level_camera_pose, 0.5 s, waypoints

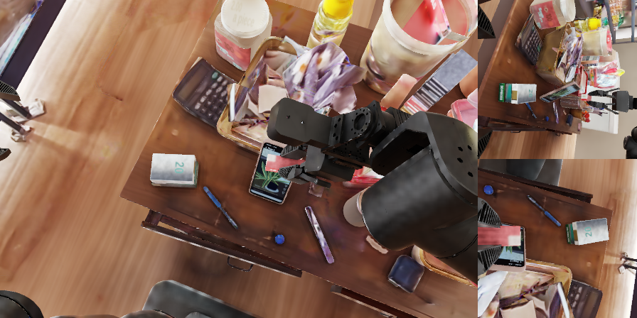R 84 650 179, -41 91 8, 18 -1 98, 18. L -372 646 247, 94 34 -2, -2 0 -100, 94. Camera 851, 0 96 28, 100 0 0
R521662295459591508518499598018 L407662312594534498498500400094

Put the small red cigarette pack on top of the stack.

R477680300458591502505500600013
